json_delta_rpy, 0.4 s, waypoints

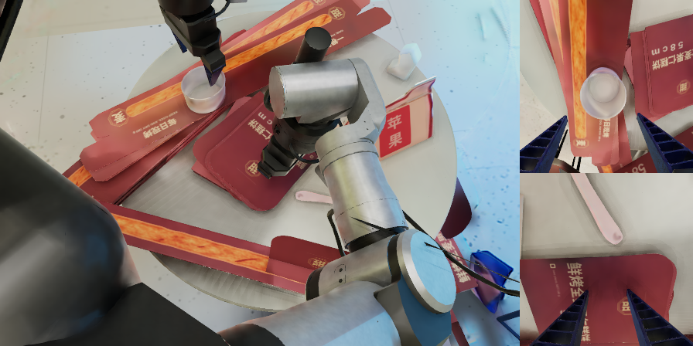R 383 -69 36, -1 12 -99, -100 9 2, 52. L 425 139 142, 3 -1 -100, -32 -95 -1, 92. Camera 70 -250 765, 35 25 -90, 57 -82 0

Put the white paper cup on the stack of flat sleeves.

{"right": {"position": {"x": 0.4, "y": 0.8, "z": -6.0}, "rotation": {"roll": 0.0, "pitch": 0.0, "yaw": 0.2}}, "left": {"position": {"x": -0.1, "y": 0.2, "z": 0.0}, "grip": 0.90}}
